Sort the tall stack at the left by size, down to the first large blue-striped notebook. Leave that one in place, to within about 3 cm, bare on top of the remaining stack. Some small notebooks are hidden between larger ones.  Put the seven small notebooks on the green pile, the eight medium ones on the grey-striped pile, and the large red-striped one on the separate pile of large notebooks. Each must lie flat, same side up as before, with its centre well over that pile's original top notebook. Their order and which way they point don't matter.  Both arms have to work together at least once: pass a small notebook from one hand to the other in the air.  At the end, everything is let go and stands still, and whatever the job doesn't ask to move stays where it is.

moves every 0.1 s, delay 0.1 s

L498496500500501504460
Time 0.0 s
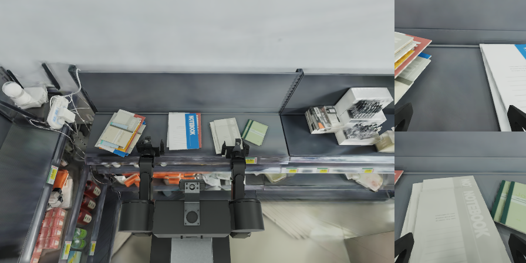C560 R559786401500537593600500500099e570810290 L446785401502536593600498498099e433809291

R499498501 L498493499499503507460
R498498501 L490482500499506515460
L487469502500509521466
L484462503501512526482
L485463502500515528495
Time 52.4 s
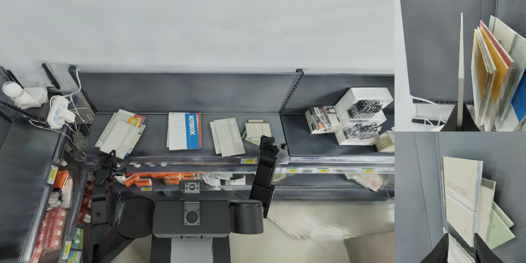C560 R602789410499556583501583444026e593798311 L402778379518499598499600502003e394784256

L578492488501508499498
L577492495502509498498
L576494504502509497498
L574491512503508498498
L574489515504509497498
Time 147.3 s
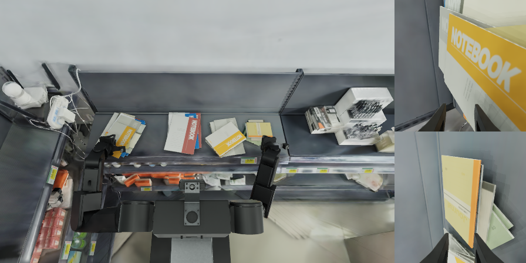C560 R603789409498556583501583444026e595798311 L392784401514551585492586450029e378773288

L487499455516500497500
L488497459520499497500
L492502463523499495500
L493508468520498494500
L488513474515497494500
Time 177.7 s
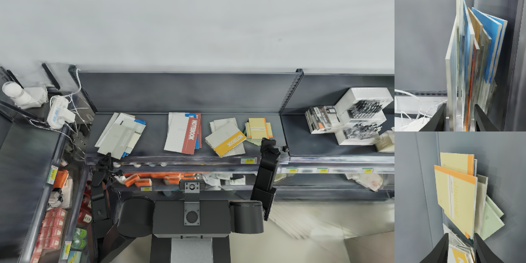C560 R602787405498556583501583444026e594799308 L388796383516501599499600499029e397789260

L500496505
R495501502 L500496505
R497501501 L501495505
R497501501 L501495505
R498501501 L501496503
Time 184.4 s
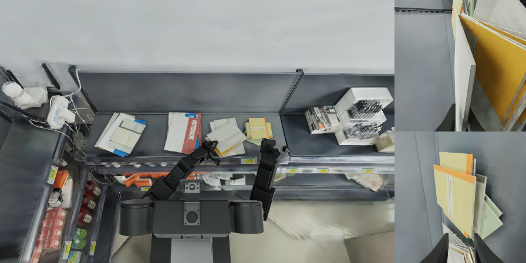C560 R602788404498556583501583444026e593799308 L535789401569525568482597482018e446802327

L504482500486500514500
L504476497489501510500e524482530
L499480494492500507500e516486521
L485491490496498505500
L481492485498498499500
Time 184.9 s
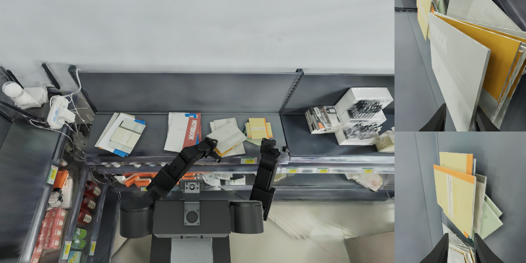C560 R602788404498556583501583444026e593799308 L533787399558555560460584462029e451795339

L473487488503495494500
L464488495506492491500
L448491502509488491500e456514472
L441489505510487490500e451511470
L435495505508488494500
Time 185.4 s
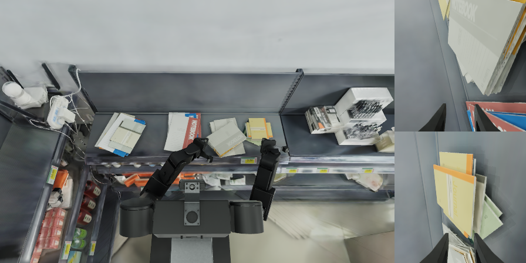C560 R602788404498556583501583444026e593799308 L518778398557540572475592469029e441799331

L434499506505488496500
L434502507502489498500
L431506508499489500500
L431508508498490500500
L431509509499491500500e456491475
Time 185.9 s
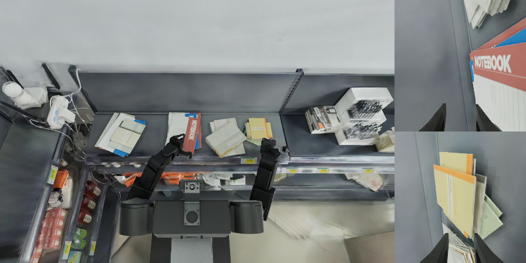C560 R602788404498556583501583444026e593799308 L486776403545531584485595473029e420799319

L430511509498490501500e456488474
L428515510496490503500
L431516510496490501500
L430517510496490501500
L430519510493490501500
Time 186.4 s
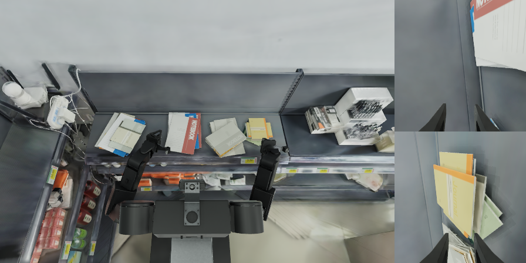C560 R602788404498556583501583444026e593799308 L454776408533530589488595472029e402793310

L430519510492490502500
L433518510490491502500
L434520510488491503500
L436517512488492503500e473473501
L438511513488493502500e473470506
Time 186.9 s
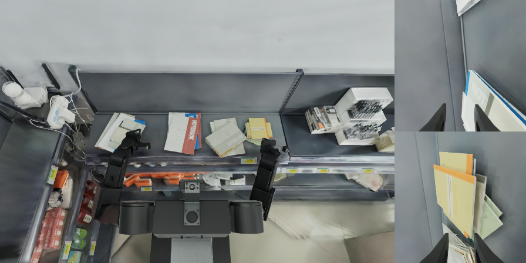C560 R602788404498556583501583444026e593799308 L424782412522544587490590458029e390784305

L442511512489493504500
L454514510490494502500
L474519506493497500500
L483520503496498500500
L492517500497498501500
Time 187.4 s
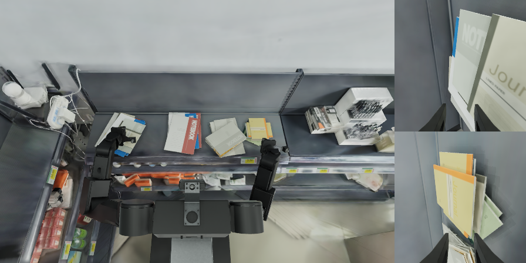C560 R602788404498556583501583444026e593799308 L404785417514555582491584446029e381774308

L495513498497499501500
L498509497
L496509497
L496508497
L496508497
L497506498
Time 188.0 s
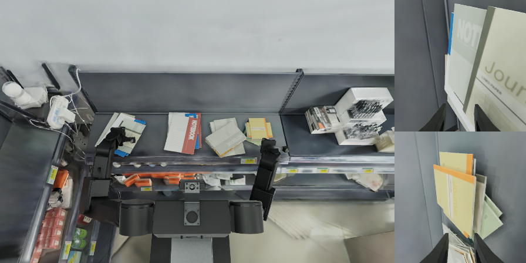C560 R602788404498556583501583444026e593799308 L403787418514556582491583445029e381774308

L498505498
L499504498
L500503498
L500503499
hold
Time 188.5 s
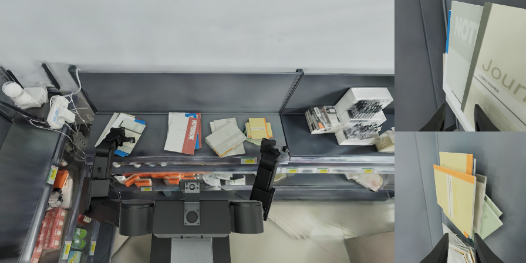C560 R602788404498556583501583444026e593799308 L402788418513556582491583444029e381774307

hold
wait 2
L500506500
L500511500
L500511499
L501505499
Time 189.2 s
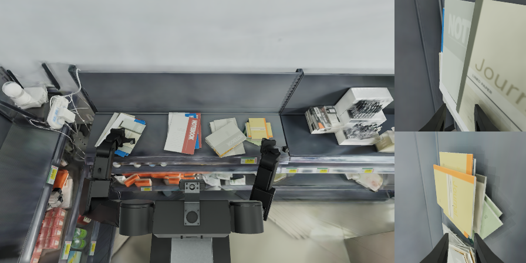C560 R602788404498556583501583444026e593799308 L402790417513556582491583444029e381774306

L500502494
L498502489
L494503478
L492503471
L491503468
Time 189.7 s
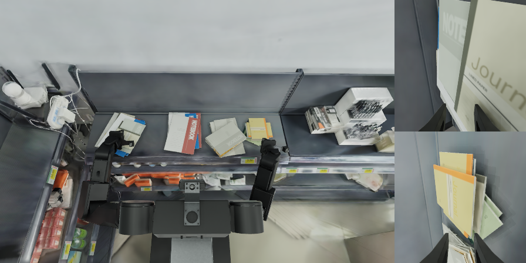C560 R602788404498556583501583444026e593799308 L400791413513556582491583445029e380774301

L492503469
L493502470
L493502470
L495502476
L498502482
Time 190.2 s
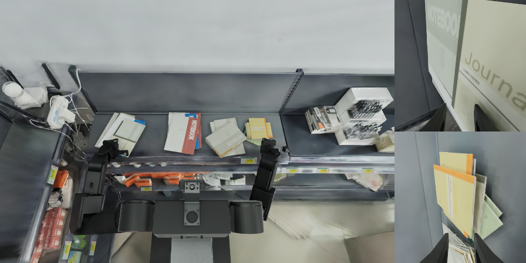C560 R602788404498556583501583444026e593799308 L395791399512556582490583445029e377772288

L501502490
L503500495
L503496498
L503493498
L503488499
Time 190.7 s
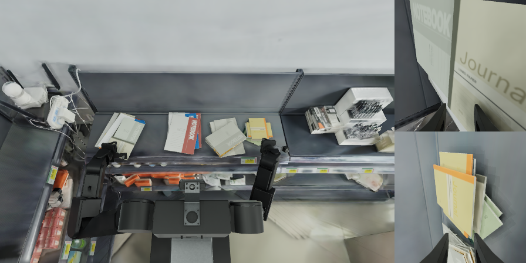C560 R602788404498556583501583444026e593799308 L393792396512557581491582444029e376771284

L504482500
L504483502
L503485505504500500500e497495502
L503486505504500500500
L502489503
